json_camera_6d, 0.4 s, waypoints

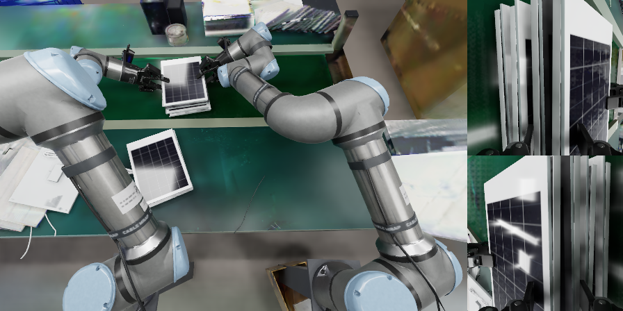R -135 -332 930, -79 39 47, 58 26 77, 46. L -293 -306 917, 81 10 57, 56 -44 -70, 45. Camera 753, -1 -43 -90
{"right": {"position": [-0.135, -0.332, 0.930], "rotation": [-0.181, -0.884, 0.431, 0.582, 0.257, 0.771], "gripper": 0.046}, "left": {"position": [-0.293, -0.306, 0.917], "rotation": [-0.181, -0.890, 0.418, 0.555, -0.444, -0.703], "gripper": 0.045}}

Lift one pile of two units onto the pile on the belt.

{"right": {"position": [-0.129, -0.334, 0.928], "rotation": [-0.189, -0.883, 0.429, 0.574, 0.255, 0.778], "gripper": 0.061}, "left": {"position": [-0.297, -0.305, 0.917], "rotation": [-0.181, -0.887, 0.426, 0.555, -0.449, -0.700], "gripper": 0.060}}
